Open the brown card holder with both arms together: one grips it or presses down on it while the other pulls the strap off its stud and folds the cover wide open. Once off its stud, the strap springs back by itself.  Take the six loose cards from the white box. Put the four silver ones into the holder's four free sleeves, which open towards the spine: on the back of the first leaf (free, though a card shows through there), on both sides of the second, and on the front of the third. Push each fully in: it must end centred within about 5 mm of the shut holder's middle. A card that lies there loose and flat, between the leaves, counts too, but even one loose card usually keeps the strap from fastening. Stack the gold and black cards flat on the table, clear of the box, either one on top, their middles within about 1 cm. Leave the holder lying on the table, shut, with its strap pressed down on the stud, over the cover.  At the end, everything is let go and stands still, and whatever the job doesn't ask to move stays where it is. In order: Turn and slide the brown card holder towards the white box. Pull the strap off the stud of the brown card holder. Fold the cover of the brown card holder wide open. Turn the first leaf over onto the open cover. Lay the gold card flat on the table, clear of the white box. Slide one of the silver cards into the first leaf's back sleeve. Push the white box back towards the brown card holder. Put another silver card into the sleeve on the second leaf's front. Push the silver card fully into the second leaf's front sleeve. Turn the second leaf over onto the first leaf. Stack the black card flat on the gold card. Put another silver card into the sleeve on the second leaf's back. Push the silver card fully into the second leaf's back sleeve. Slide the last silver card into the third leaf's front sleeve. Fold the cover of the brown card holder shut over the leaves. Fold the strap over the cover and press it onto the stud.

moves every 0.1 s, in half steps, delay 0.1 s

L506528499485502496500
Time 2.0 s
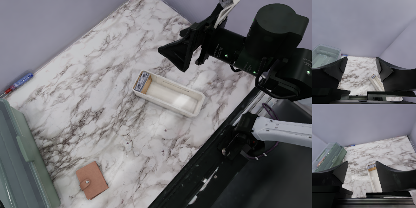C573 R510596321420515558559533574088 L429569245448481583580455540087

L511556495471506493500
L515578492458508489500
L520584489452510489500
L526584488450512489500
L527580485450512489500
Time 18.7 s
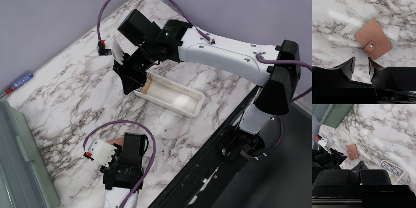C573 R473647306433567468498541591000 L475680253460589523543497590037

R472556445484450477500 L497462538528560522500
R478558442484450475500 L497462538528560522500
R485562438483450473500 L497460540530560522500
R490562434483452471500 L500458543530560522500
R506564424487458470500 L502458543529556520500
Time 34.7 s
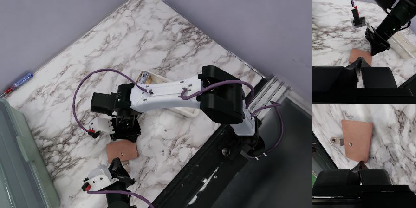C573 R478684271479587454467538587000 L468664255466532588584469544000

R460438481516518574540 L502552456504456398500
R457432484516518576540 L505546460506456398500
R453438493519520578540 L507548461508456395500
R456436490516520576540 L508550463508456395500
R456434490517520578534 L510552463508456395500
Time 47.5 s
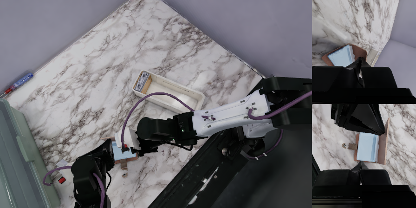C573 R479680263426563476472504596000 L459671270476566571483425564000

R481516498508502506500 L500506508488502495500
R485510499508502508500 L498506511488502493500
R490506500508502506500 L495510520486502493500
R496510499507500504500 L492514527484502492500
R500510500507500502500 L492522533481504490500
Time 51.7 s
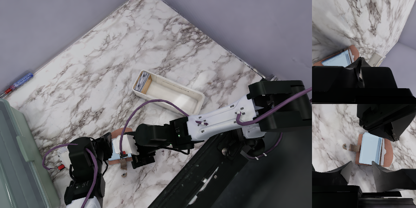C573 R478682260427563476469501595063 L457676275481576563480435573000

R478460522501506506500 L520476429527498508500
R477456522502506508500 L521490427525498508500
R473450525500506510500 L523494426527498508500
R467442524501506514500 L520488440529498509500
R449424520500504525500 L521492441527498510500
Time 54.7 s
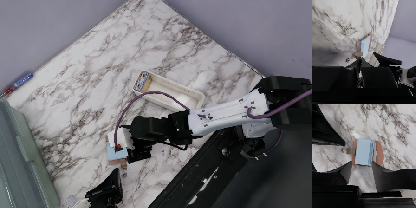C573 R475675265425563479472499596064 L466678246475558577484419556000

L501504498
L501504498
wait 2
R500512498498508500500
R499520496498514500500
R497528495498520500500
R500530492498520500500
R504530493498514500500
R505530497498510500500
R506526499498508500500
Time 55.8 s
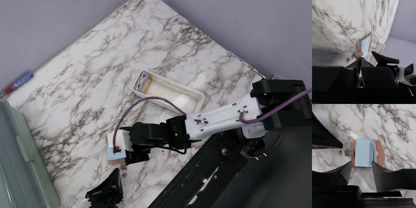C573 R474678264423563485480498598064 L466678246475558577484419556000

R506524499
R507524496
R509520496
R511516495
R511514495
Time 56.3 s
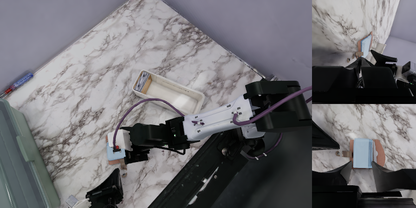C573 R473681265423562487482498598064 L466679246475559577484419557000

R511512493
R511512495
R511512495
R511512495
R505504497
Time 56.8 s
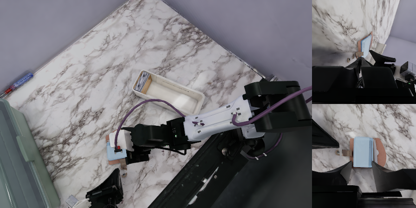C573 R474682265423563487482499598064 L466679246475559577484419557000

hold
hold
hold
R500500500500498500495
R500500500500498500495
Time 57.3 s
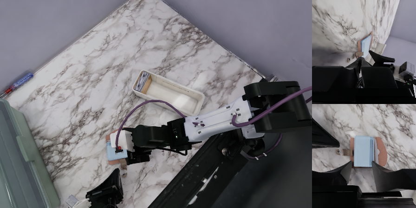C573 R474682264423562487483499599063 L466679246475559577484419557000

R500500500500498500495
R500500500500498500494
R500500500500498500495
R500500500500498500494
R500500500500498500494
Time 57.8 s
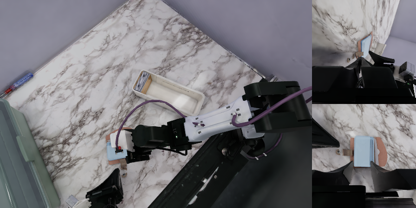C573 R474682264423562487483499599054 L466679246475559577484419557000

R500500500500500500495
R500500502500500500494
R500500502500500500494
R500500502500500500495
R500500500500500500494
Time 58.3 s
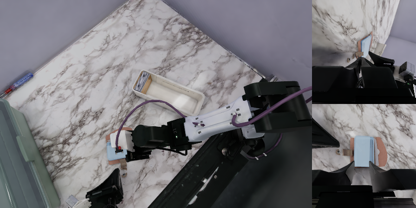C573 R474682264423562487483499599045 L466679246475559577484419557000

R500500500500500500494
R500500500500500500494
R500500500500500500495
hold
hold
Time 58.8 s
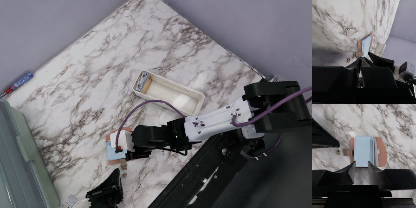C573 R474682264423562487483499599036 L466679246475559577484419557000

hold
hold
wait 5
R500500500500500500528
R500500500500500500528
R500500500500500500522
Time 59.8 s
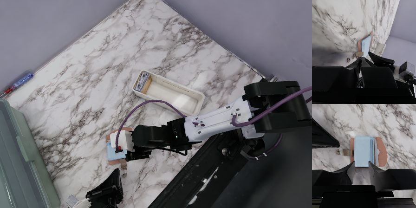C573 R474682264423562487483499599052 L466679246475559577484419557000

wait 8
R500502500
R500504500
R500504500
R500504500
R500504500500500500495
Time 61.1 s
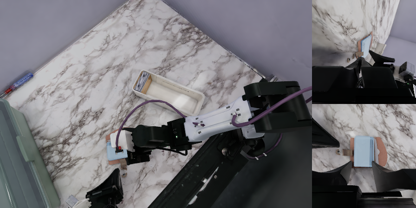C573 R474682264423562487483499599064 L466679246475559577484419557000

R500504500500500500495
R500504500500500500495
R500504500500500500494
R500504500500500500495
R500502500500500500494
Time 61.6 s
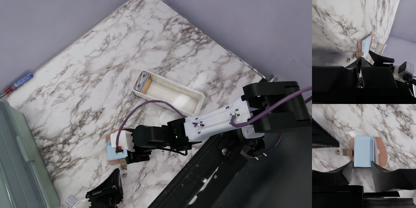C573 R474683264423562487483499599057 L466679246475559577484419557000

R500500500500500500494
R500500500500500500495
R500500500500500500494
R500500502500500500494
R500500502500500500495
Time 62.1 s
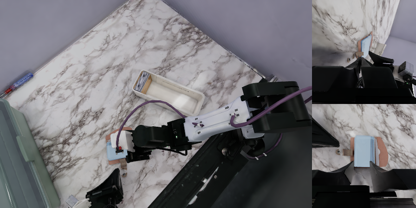C573 R474683264423562487483500598050 L466679246475559577484419557000

R500500502500500500495
R500500500500500500507
hold
hold
hold
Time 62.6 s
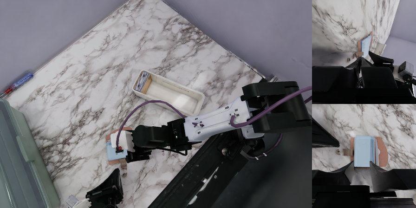C573 R474683264423562487483500598050 L466679246475559577484419557000

R500496502487496497500 L500500500500500500507
R499492504474490494500
R499488504463486490500
R498486507456484488500
R497486503453482485500 L493508514500498498500
R497484497451482483500 L488514526498496499500
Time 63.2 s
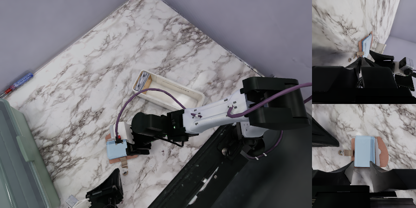C573 R474682267426560472477517596050 L466679246475559577484419557000

R499484494448482482500 L483516539500494498500
R502484491448482480500 L478498555506492501500
R503484489450486481500 L474472570515494503500
R505486488455490482500 L472462573519494504500
R507486486459492483500 L472462564517494504500
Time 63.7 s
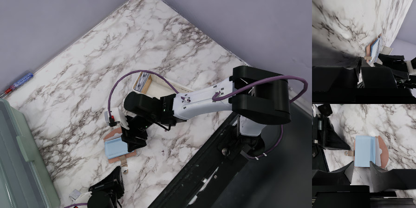C573 R472681269431556454473540588050 L465687249476566571482425563000

R508488484470494485500 L479466548515496504500
R508490484476494487500 L479470540513496503500
R508492484483494490500 L478470538511496503500
R507492486487496491500 L477474541511496503500
R507492486490496492500 L477474543511496503500
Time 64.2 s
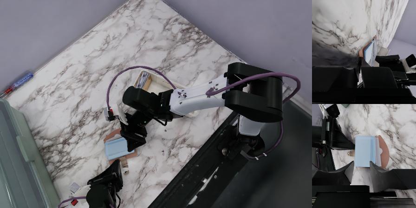C573 R472681269434553447474550582050 L464686254475564573482423561000

R505492488490496492500 L479476542511496502500
R505492488490496492500 L481472540511496503500
R506494490492496494500 L480466538513496503500
R507496488493496498500 L481466533513496503500
R507496486496496499500 L483466531511496503500
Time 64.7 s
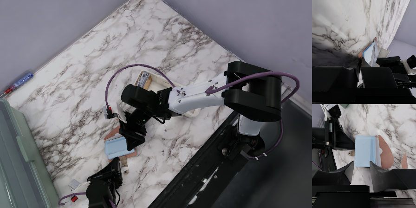C573 R472680269435554446477553581050 L463687256475564572482423562000

R505496486496496499500 L483466531511496503500
R505496488496496499500 L483466531511496503500
R505496486496494501500 L483468531513498503500
R505496486496494501500 L484470527513498503500
R505496486496494501500 L489472523513498503500
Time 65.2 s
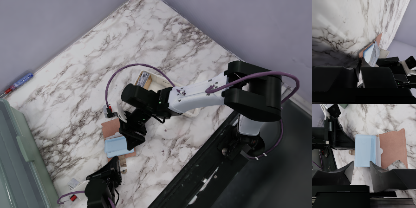C573 R472680270435554447478554581050 L462687257475565572481424562000

R504496485497494503500 L491472521514498505500
R504496485497494503500 L491472521514498505500
R504496485496494501500 L493472520512498505500
R504496485497494503500 L493474520511498503500
R504496485499492502500 L494474518511498503500
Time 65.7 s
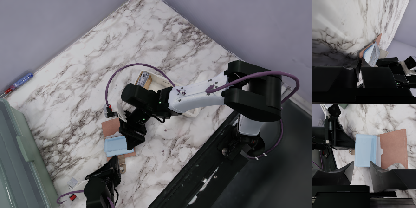C573 R472680270435554447478554581050 L462686257475564572481423561000

R504496485499492502500 L494474518511498503500
R504498485499492502500 L494476518511500503500
R504498485499492502500 L494476518511500503500
R504498485499492502500 L500480500511500503500
R504496485499492502500 L505486486511498503500
R504498485499492502500 L506486484511498503500
R504498485499492502500 L510486473509498502500
R504498485499494502500 L510486467507498502500
R503500487 L511492462
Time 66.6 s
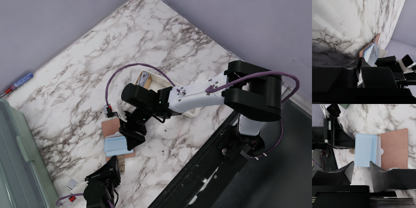C573 R472680269435553445477555580050 L462684257474561575482421558000

R502500491 L513502460
R501502496 L514506455
L515506451491498498500
R501502504 L513514454489498498500
R498504509 L511534452483498496500
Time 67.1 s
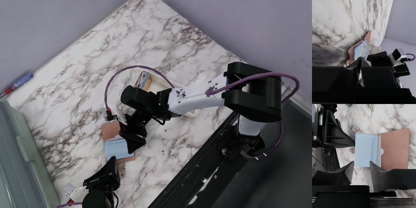C573 R473679265438551440473557577050 L462674256472551581484414549000

R496506517506506501500 L511556452476498495500
R493506522508508500500 L513566452474500494500
R493506520508508500500 L513564452474500496500
R493504520506508501500 L513564454474500496500
R493504520506508501500 L512558456476500495500
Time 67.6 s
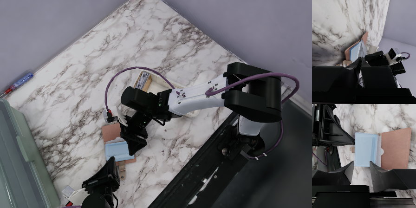C573 R474679265438551440473558577050 L462675255471553580483415550000

R492504518506508501500 L511540469483502496500
R493504514506506501500 L506520484491500498500
R495502512504504501500 L504508493
R496502509 L502502500
R496500507
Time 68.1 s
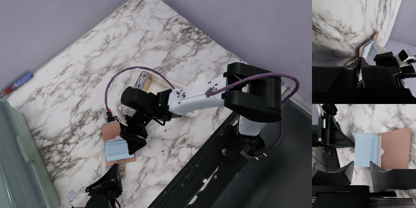C573 R474679266438552442474557578050 L464682250473560575482420557000

R497500505
R497500505 L499496502
R497498505 L499498502
hold
hold
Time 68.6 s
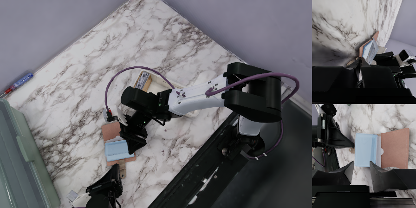C573 R473680266437552442474556579050 L464682250473560575482420557000

hold
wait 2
R501498496
R501498496
R501498496
R501498496
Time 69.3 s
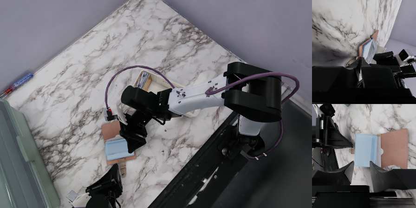C573 R473680267437553444475555580050 L464681250472560575482420557000

R501498496
R501498496
R501498496
R499498496
R501498496 L493500512498508500500
R499498496 L485498524498516500500
R501498496 L483496539500522500500
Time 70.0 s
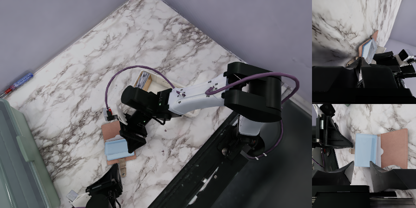C573 R473680267437553444475555580050 L463683250473562574481421559000

R499498496 L486482553504526501500
L497472556509528502500
L504472550509524502500
L504476542509518502500
L504480540507514502500
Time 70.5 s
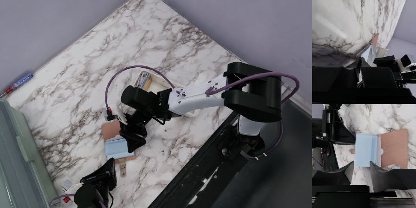C573 R473680268436553444476555580050 L460684256479563575485422561000

L502478541509512502500
L501478537507510502500
L500480535507508502500
L502480533507508502500
L502482526507508502500
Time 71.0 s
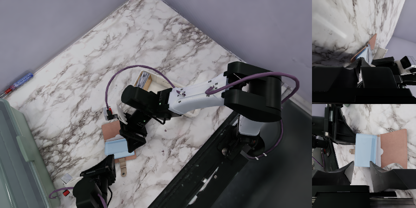C573 R473680268436553444476555580050 L459684259480562576486422561000

L501482522507508502500
L502480518507508502500
L502480518507508502500
L504480517505508503500
L504480517505508503500
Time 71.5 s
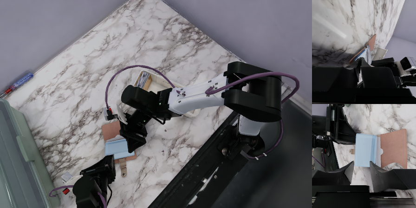C573 R473680268436552443475556579050 L459684260480562576486422560000

L504482516504506501500
L504490507
L503494505
L503494503
L500496502
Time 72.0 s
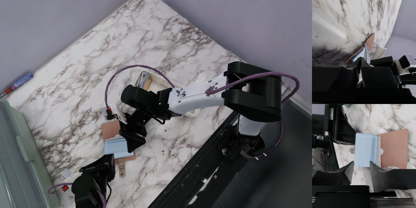C573 R473679268436552443475555579050 L459682262481560577489420559000

hold
hold
R502502500500500500515 L500498500502500500490
R502502500500500500515
R502502500502500500513
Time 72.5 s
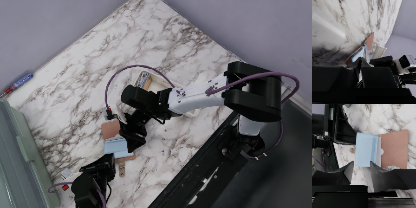C573 R473679268436552443475556579058 L460682262482561578489420560000

hold
hold
hold
hold
R511496510
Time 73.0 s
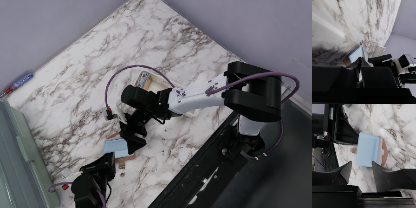C573 R473679267436552443475556579064 L460681263483560578489420559000

R519488518
R534478531 L500504502
R545466541 L501502506
R546452536 L499492515496500499500
R543448525 L497482523
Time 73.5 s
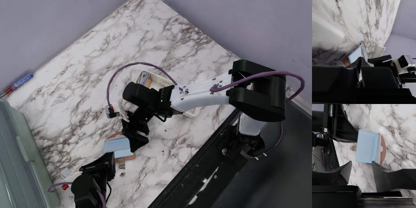C573 R475677270437553444476555580064 L460681263482559579489420558000

R541454509 L492476535487498497500
R542460502 L493480539481498496500
R533472502 L495494538472498494500
R524480505 L496512534465498492500
R518488506 L496540528457498492500
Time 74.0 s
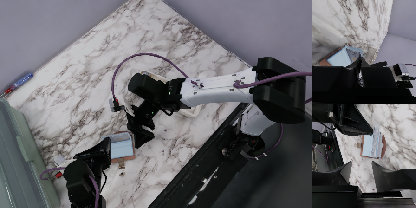C573 R480670272437553444474554580064 L457671273483559579490419558000

R514492507 L497554521454498490500
R512490507 L501554506461498493500
R510490508 L502552500466498494500
R508490506 L501550496468498495500
R507492502 L500546500470498497500
